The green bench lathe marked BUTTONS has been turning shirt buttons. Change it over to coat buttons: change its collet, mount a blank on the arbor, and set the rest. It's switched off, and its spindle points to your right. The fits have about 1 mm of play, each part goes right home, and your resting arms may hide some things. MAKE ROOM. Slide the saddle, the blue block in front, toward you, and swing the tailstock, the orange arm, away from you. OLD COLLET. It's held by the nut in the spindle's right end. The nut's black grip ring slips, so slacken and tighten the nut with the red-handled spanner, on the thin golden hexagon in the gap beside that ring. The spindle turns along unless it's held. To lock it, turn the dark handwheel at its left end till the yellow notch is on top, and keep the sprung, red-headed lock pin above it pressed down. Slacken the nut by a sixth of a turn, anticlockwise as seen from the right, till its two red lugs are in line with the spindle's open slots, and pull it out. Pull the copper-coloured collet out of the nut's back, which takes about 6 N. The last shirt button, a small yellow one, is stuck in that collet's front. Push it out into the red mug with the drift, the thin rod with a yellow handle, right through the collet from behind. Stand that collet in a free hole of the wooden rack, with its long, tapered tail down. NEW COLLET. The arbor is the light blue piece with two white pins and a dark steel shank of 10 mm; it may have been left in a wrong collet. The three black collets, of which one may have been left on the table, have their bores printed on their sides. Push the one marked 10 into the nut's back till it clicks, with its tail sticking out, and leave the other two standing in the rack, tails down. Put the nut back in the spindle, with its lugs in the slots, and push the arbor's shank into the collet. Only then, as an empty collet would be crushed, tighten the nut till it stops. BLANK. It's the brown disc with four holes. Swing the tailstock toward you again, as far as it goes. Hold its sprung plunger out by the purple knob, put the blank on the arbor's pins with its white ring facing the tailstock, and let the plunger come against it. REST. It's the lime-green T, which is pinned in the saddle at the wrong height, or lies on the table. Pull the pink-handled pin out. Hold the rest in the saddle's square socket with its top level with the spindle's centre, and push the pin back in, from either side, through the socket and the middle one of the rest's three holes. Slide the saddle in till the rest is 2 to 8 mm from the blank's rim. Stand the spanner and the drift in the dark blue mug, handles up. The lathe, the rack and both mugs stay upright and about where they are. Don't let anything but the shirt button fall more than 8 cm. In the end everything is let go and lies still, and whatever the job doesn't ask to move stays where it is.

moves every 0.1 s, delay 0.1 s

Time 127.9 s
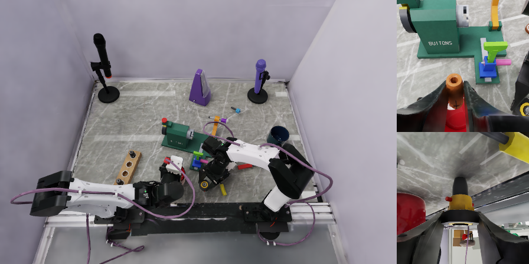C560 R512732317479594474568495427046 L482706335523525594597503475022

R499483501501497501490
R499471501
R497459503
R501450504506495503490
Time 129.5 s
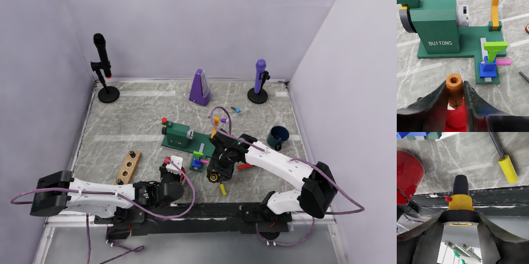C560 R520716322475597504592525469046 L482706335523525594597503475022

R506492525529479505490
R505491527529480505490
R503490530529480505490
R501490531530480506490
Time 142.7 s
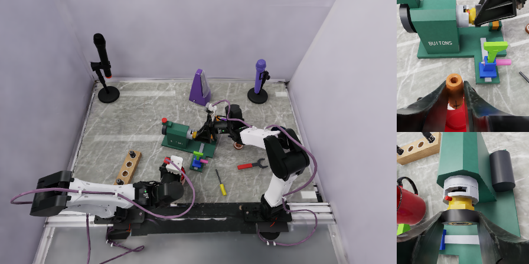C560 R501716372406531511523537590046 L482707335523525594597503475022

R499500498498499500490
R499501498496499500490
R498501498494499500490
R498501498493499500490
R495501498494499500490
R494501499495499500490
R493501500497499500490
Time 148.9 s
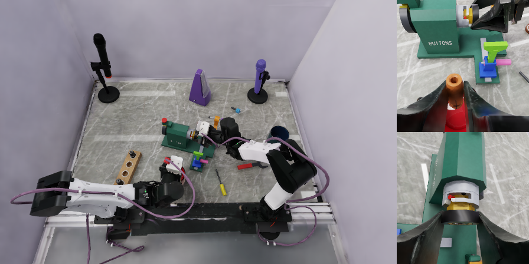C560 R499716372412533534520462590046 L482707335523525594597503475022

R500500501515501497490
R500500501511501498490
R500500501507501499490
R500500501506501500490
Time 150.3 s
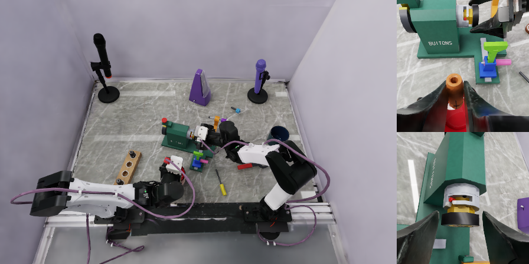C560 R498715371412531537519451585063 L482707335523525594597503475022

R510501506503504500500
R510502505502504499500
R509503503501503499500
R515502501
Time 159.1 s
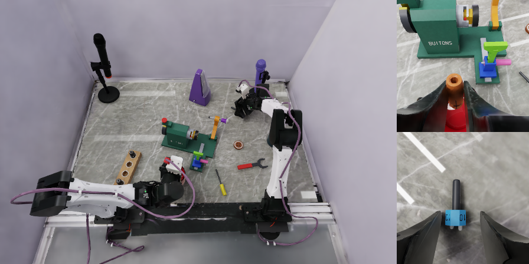C560 R558741427445568548566499575055 L482707335523525594597503475022

R499498498500500500486
R497498499501500501486
R497498499501499501460
R497497499500499501460
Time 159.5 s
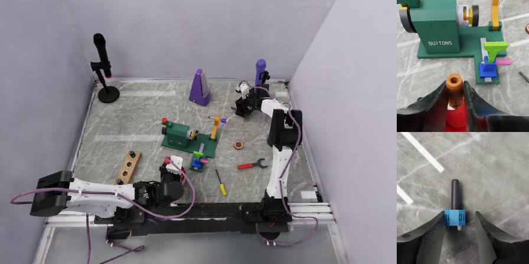C560 R559741427446568549566498575037 L482707335523525594597503475022

R497498499500499501468
R497498499500499501477
R497498499500499501477
R497498499500499501477
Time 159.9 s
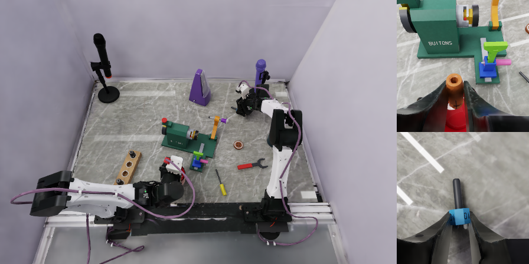C560 R559741427446568550566498575025 L482707335523525594597503475022

R497491499
R498485499
R498471498
R498458499
R493441493501497503490
R488425490502496504490
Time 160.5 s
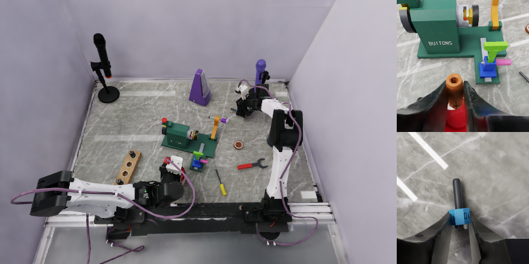C560 R558739424446571546566502575025 L482707335523525594597503475022

R482415483503494506490
R484430488503494506490
R481434482501493508490
R479440476498492509490
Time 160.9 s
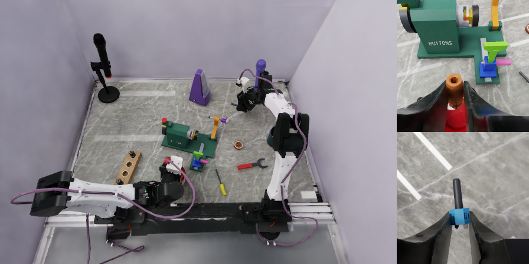C560 R554721420443569544564503577025 L482707335523525594597503475022

R475439466496491510490
R471440463497490511490
R470443463498490511490
R471450464499490512490
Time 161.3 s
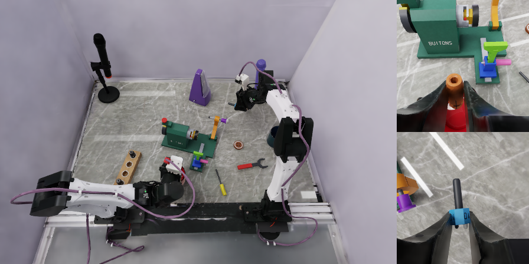C560 R548709410437568536558511581025 L482707335523525594597503475022

R472463463497490512490
R471472461496490512490
R471480457494490512490
R469487456494489512490
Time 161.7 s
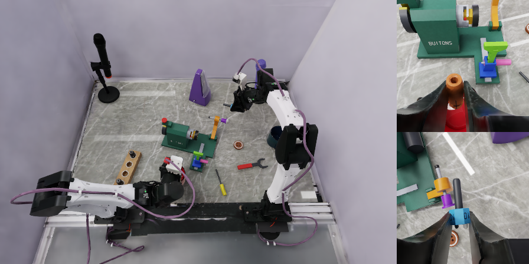C560 R540700400429564529550518585025 L482707335523525594597503475022

R469491457494489512490
R470493459495490513490
R472500463496491513490
R473506468497491513490
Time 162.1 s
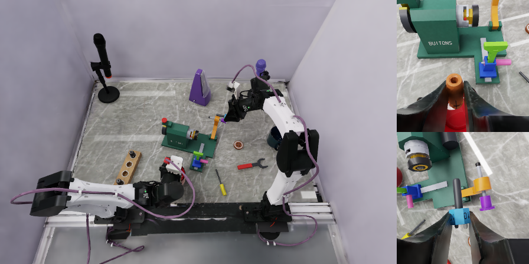C560 R532701385423561516541529586025 L482707335523525594597503475022

R475508475499492512490
R475513480501492512490
R476515482502493512490
R478514485503493512490
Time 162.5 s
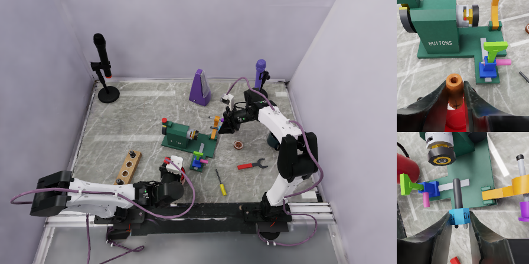C560 R526709374418557507534538586025 L482707335523525594597503475022

R482506492504494511490
R483501497505495511490
R484499499505496510490
R484500497504496509490
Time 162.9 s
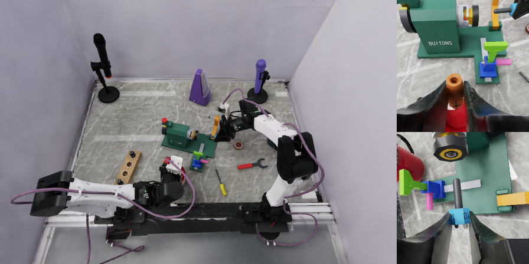C560 R522716369416554503529541587025 L482707335523525594597503475022

R485499497503496508490
R487496500504496508490
R488493504504497507490
R488491506503497507490
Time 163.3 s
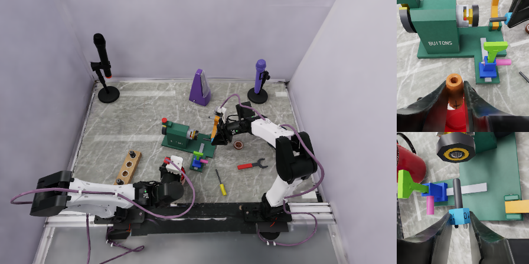C560 R519719366414552501526541587025 L482707335523525594597503475022

R488491506503498506490
R487492506502498506490
R487492507502498505490
R488494506501498505490
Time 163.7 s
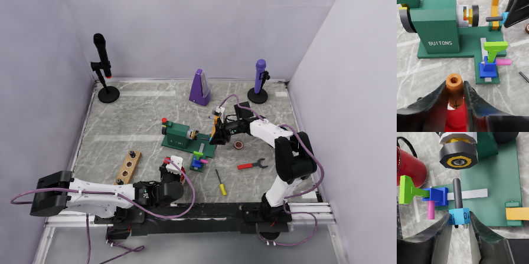C560 R517719367414550502525541588025 L482707335523525594597503475022

R491495506501498505490
R493495508502498504490
R495495508502498504490
R495496507501498504490
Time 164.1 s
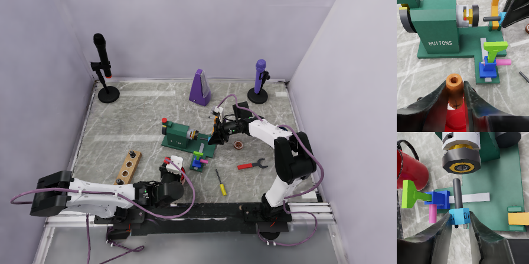C560 R515718366413550501525541588025 L482707335523525594597503475022

R495496507502498504490
R495496507502498504490
R495496507502498504490
R496495506501499503490
R497494505502499502490
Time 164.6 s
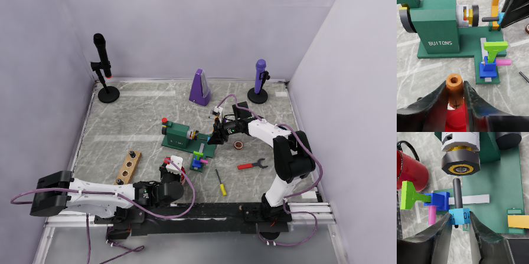C560 R515718367412548500523541588024 L482707335523525594597503475022

R499495504
R500497502
hold
hold
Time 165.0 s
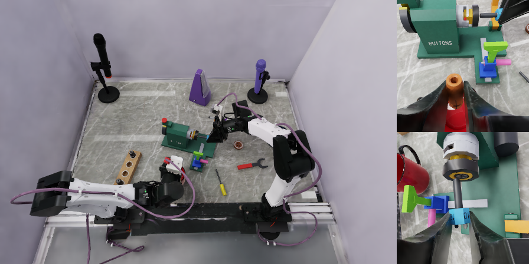C560 R514717368411546500522540589024 L482707335523525594597503475022

R501501499
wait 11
R501502500499502499490
R501502500499504498490
R500503500499506497490
R500504499500507496490
R499502499501507496490
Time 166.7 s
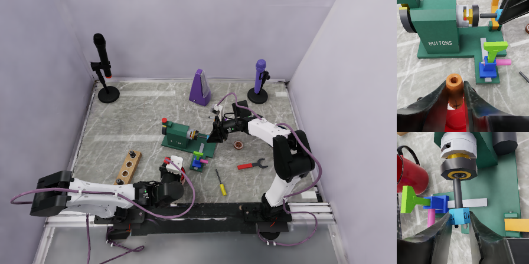C560 R514718368412548502524542588024 L482707335523525594597503475022

R498499500502507496490
R497496503503505498490
R497497503502504499490
R498498502502503499490
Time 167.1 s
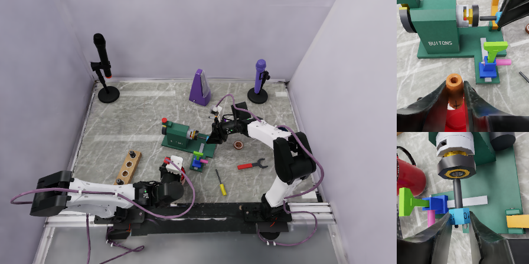C560 R514718368414551505529541586024 L482707335523525594597503475022

R498499501
R498499501
R499498500
R499498500
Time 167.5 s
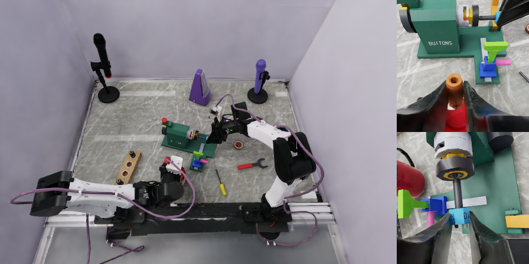C560 R513719368414551506531541586024 L482707335523525594597503475022

R499498500
R499497501
R499498501
hold
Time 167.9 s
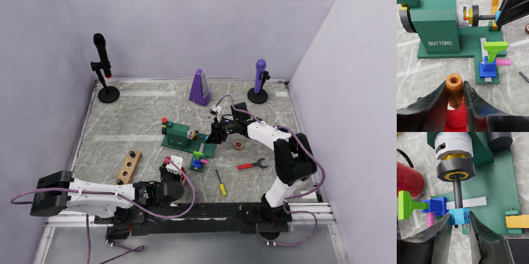C560 R513718368415551508532540586024 L482707335523525594597503475022

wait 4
R500500500
R500499500
hold
R499498500
R499498500
R499498500
R499498501
R499498501
R498498501
R497498502
R497498502
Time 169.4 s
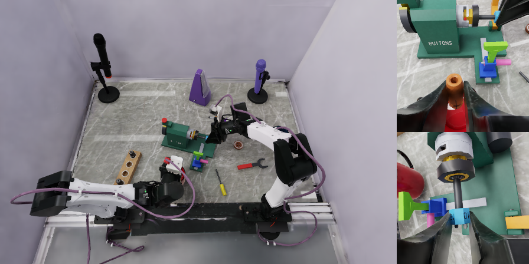C560 R513718368415551508532539586024 L482707335523525594597503475022

R497498503
R497498504
R498498504
R498498504
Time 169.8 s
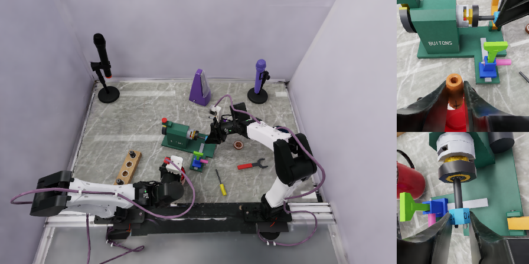C560 R512718368415551508532540586024 L482707335523525594597503475022

R498498504
R498497504
R498498504
R499498504
R499498503
R499499502
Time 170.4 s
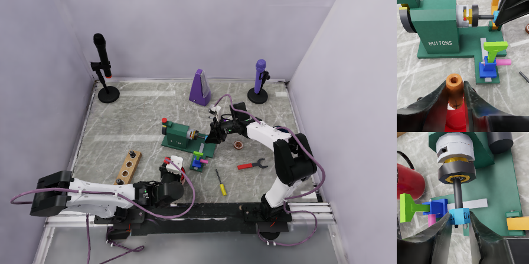C560 R512717369415551508532539586024 L482707335523525594597503475022

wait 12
R498501500
R497501501
R496501501
R496500501
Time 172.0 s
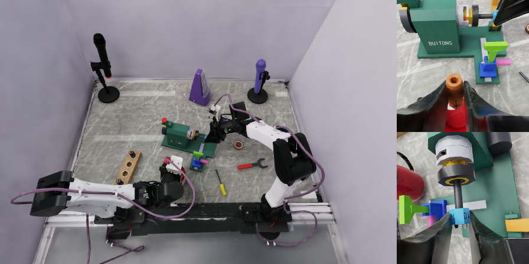C560 R512718369415551508532539586024 L482707335523525594597503475022

R495499502
R495499502
R493499503
R493499503
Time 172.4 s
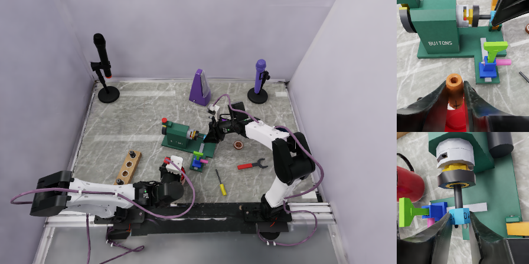C560 R510718369414551508531539587024 L482707335523525594597503475022

R492499503
R492499503
R492500503
R492500503
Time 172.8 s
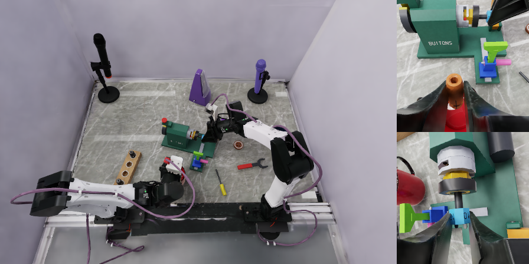C560 R508718369414551507531539587024 L482707335523525594597503475022

R492500503
R492500503
R492500503
R492500503
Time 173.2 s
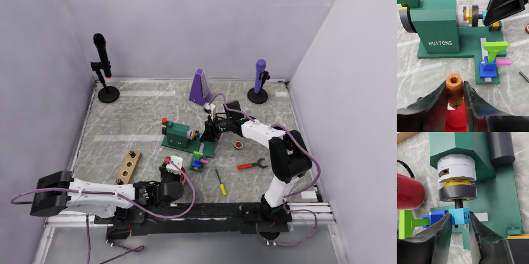C560 R506718370414551508531539587024 L482707335523525594597503475022

R493500503
R493499502
R494499502500501500490
R495498502
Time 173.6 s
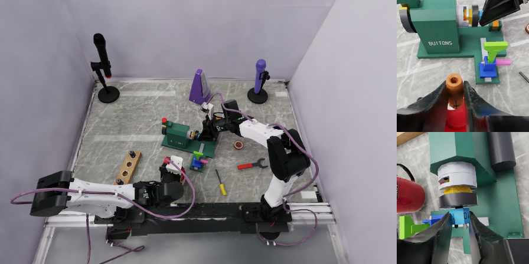C560 R504717371414551508531539587024 L482707335523525594597503475022

R496498502501500500490
R496497502
R496497502
R496497502
R496497502
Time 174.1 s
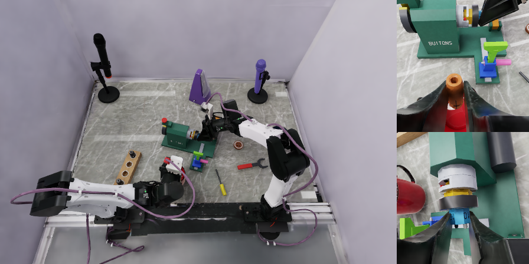C560 R503717371414551508531539587024 L482707335523525594597503475022

R496497502
R500500500500500500490
hold
hold
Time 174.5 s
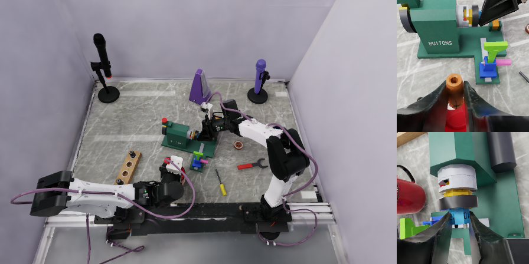C560 R503717371414551507531540586024 L482707335523525594597503475022

hold
R501501500500500500490
R502502499499501499490
R502502499499501499523
R502502499499500499523
R502502499499500499522
R503502500
R505502501
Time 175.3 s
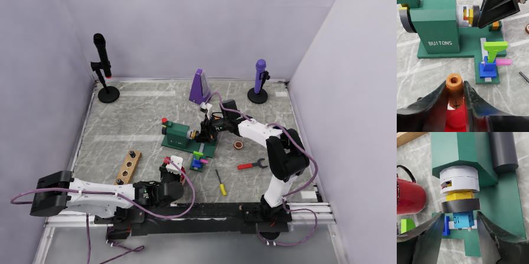C560 R503717370414551507530540587046 L482707335523525594597503475022

R505503500
R505503500
R512503498
R520503496
R528503492
R535502487
R532502477502493498500
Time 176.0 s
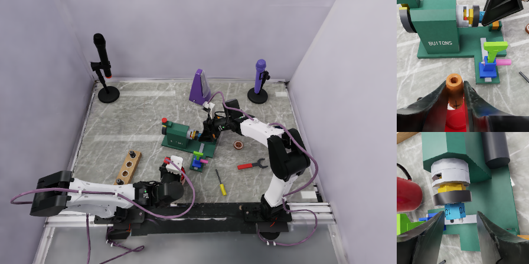C560 R507719372415552509533539586046 L482707335523525594597503475022

R525500470505487497500
R516500467509481495500
R512503464511477493500
R511504463512475492500
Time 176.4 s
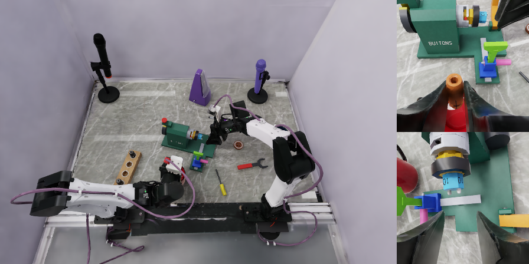C560 R515720369417556505528533590046 L482707335523525594597503475022

R509502463513474491500
R509500466514474491500
R510498470516475491500
R511499472517475490500
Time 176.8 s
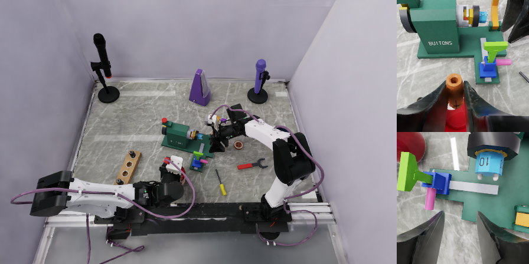C560 R516723360422562492508523597046 L482707335523525594597503475022

R512500472516476490500
R512501472516476489500
R513501472516476489500
R514502472515476489500
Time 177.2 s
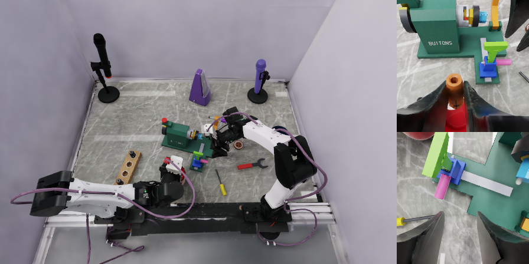C560 R518723354430570485486508599046 L482707335523525594597503475022

R516504471515476488500
R518507469514476487500
R519510467513476487500
R520511466512476486500
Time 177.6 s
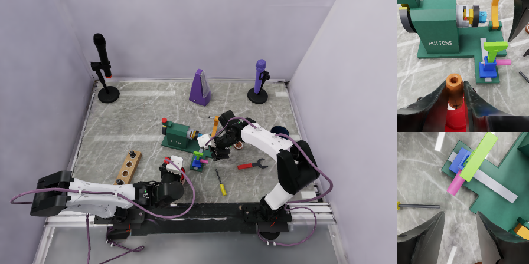C560 R518723348440578482464494593046 L482707335523525594597503475022

R521511467512477486500
R521511468512477486500
R522511468513477486500
R523511470513477486500
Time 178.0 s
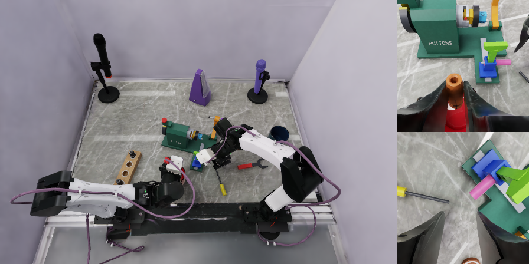C560 R520725341452586481443486581046 L482707335523525594597503475022

R523512471513478485500
R523512472513478485500
R524512472513478485500
R525512473513478485500
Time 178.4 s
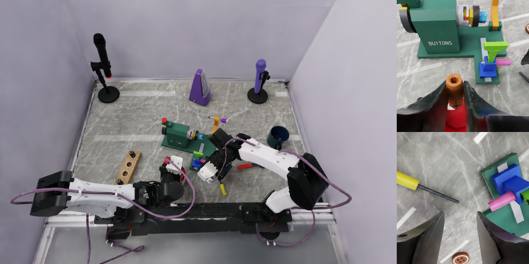C560 R521726334465592485425482563046 L482707335523525594597503475022

R525511474513478485500
R525511475513479485500
R525512476514479485500
R526512477514479484500
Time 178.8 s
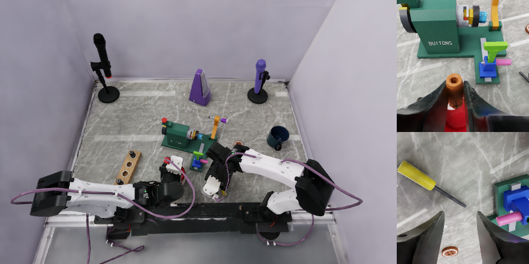C560 R523728327476597491411482542046 L482707335523525594597503475022

R527512479514479484500
R526511482514481485500
R526510484513483486500
R525509487511486487500
